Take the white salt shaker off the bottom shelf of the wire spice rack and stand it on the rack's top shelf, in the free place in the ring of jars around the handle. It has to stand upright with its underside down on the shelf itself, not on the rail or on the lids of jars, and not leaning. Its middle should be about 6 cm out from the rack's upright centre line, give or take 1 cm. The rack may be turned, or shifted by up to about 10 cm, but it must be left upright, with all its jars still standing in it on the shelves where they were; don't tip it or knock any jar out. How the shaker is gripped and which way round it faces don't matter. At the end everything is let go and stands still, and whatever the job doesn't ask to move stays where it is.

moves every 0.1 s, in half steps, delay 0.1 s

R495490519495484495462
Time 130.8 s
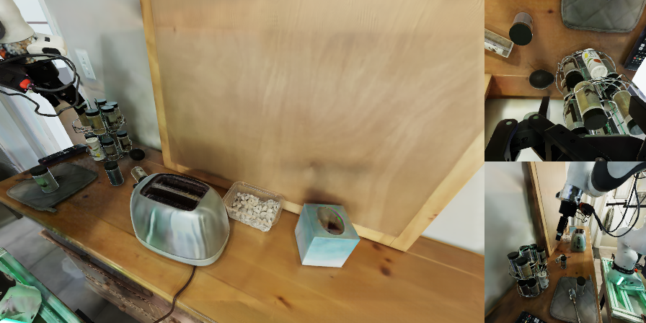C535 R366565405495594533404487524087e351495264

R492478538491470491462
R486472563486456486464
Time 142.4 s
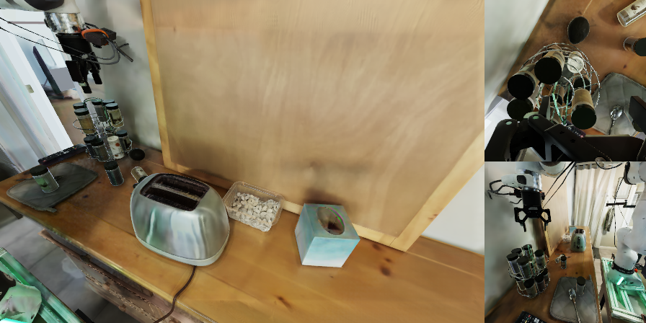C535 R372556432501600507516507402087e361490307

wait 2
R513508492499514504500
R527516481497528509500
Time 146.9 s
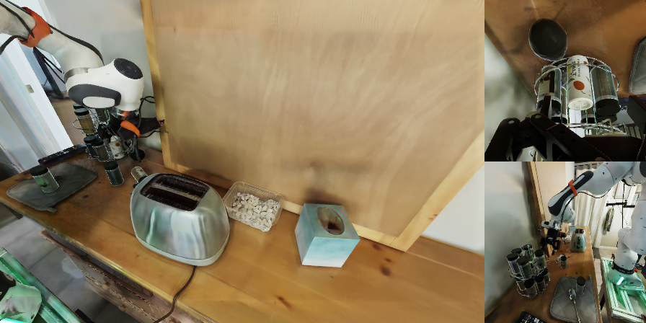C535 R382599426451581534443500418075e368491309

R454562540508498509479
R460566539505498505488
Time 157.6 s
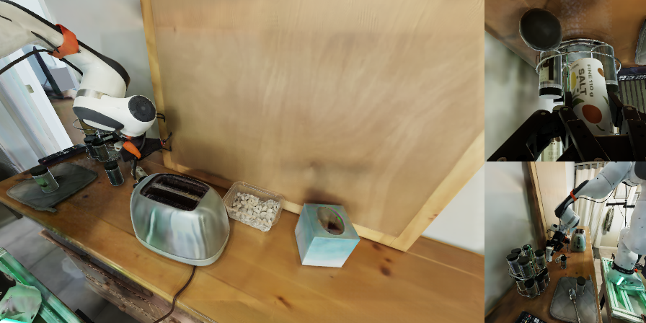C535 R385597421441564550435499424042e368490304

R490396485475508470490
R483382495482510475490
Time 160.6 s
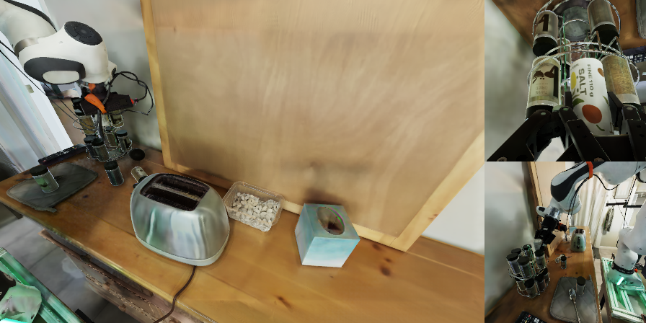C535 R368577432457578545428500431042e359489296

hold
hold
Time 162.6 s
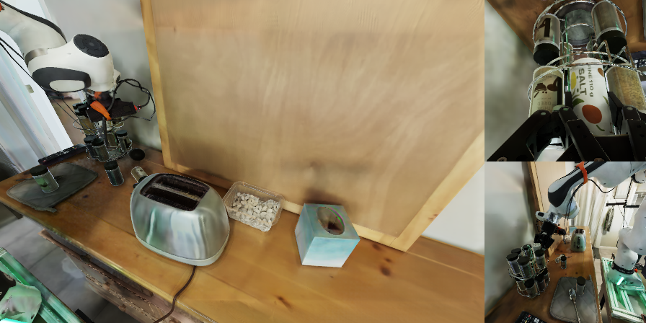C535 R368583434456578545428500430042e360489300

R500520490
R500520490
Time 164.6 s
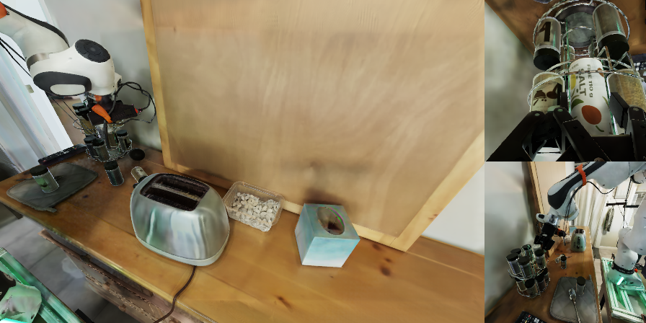C535 R368585435456577546428500431051e361489301

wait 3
R507490493
R512480486
R524464474
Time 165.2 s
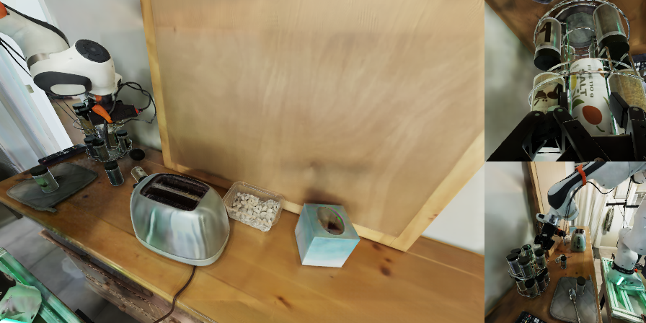C535 R369585435456577546428500431051e361489301

R532448460
R538432445498498500509
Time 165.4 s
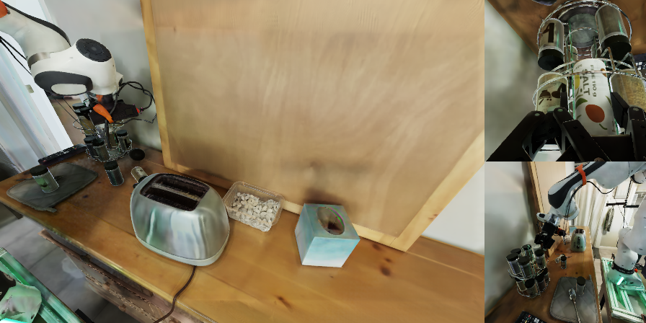C535 R371583434456577547427501432051e361489299

R544422436498498500509
R544426434496498499512
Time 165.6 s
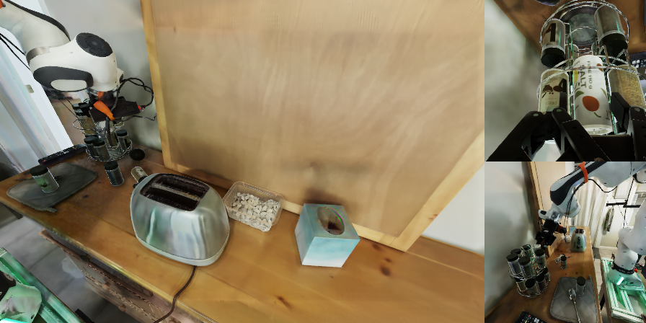C535 R374578431456576547428501431060e360489296

R538434435496500499505
R522458450494500499500
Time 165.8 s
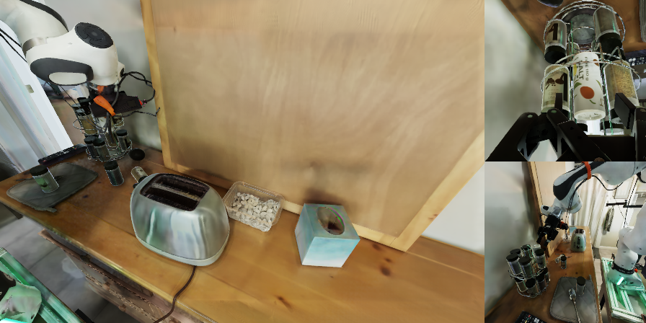C535 R377574429456576548428502431063e359489293

R510478464494500501500
R501494471492500501500
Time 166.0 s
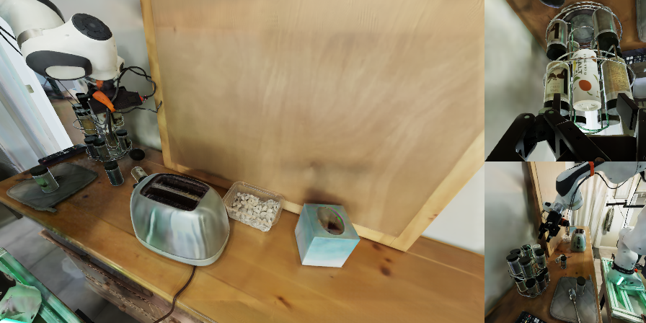C535 R379570427456576549428503431065e358489290

R500502476492500501500
R500502478492500499500
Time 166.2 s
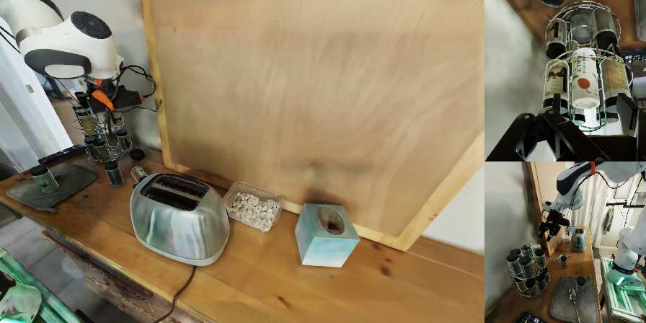C535 R379570426456576548428503430065e358489289

R500500478492500499500
R501498482494502499500
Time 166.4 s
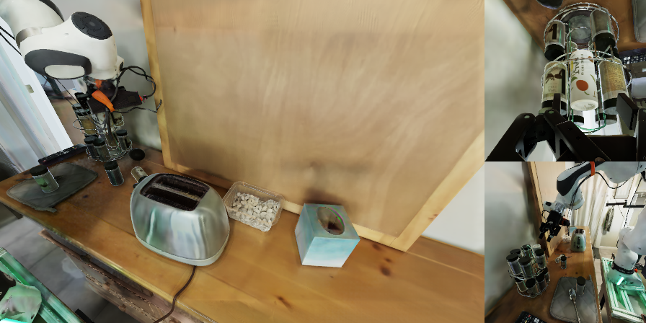C535 R379570425456576547428502430065e358489289

R500496488
R499496492
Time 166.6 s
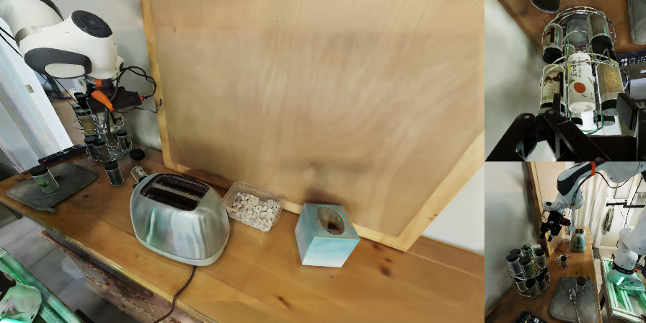C535 R379570424456577546428500431065e358489289

R497498496
hold
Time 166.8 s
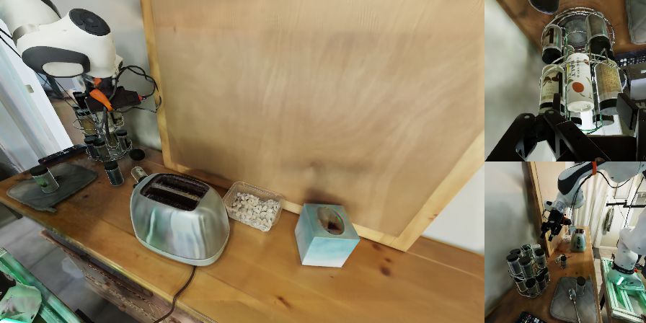C535 R379569423456577546428500431065e357489288

hold
hold
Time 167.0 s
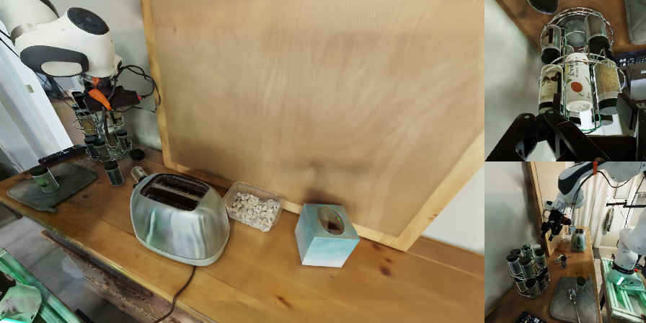C535 R379569423456577546428500431065e357489288

hold
hold
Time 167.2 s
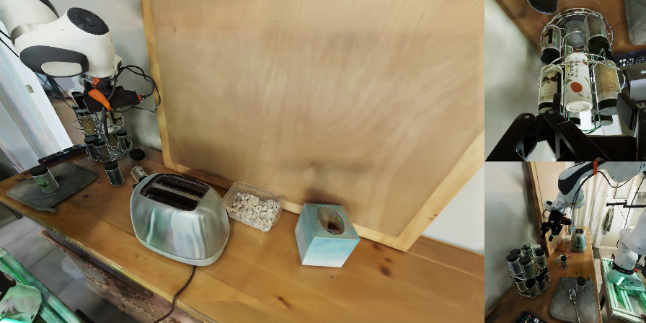C535 R379569423456577546428500431065e357489288

hold
hold
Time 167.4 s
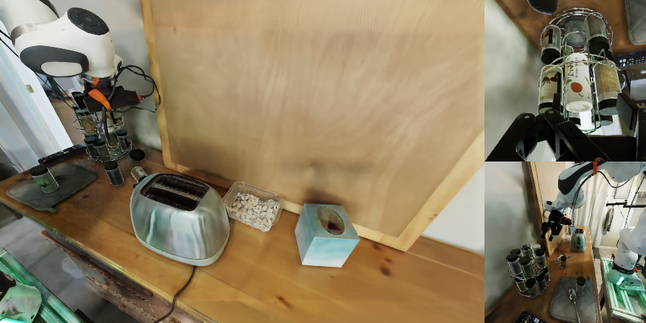C535 R379569423456577546428500431065e357489288

hold
hold
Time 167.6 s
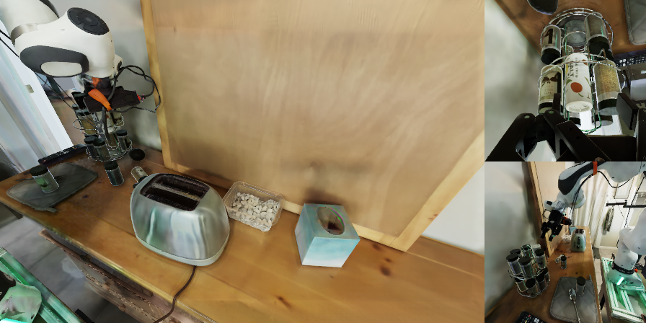C535 R379569423456577546428500431065e357489288

hold
hold
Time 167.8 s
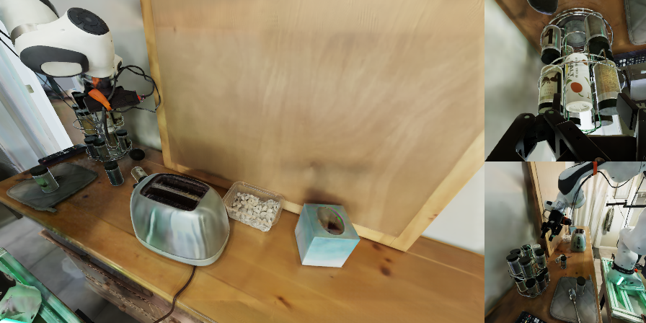C535 R379569423456577546428500431065e357489288

hold
hold
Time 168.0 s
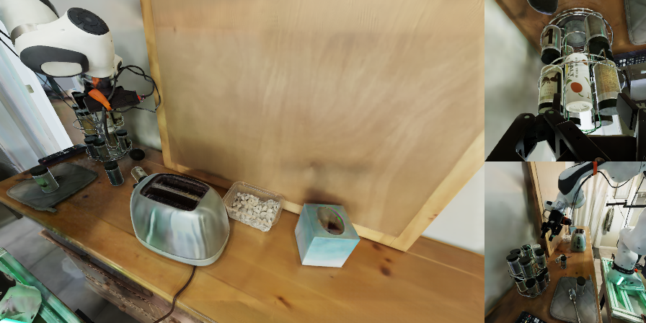C535 R379569423456577546428500431065e357489288

hold
hold
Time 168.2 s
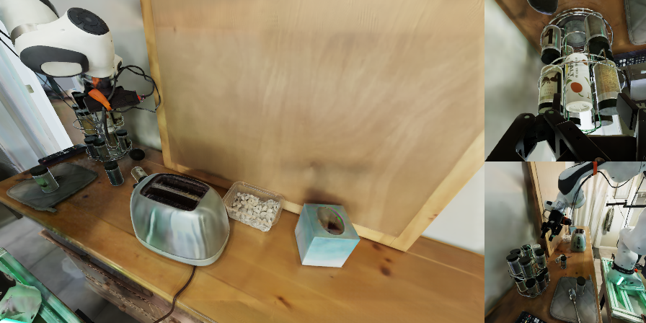C535 R379569423456577546428500431065e357489288

done
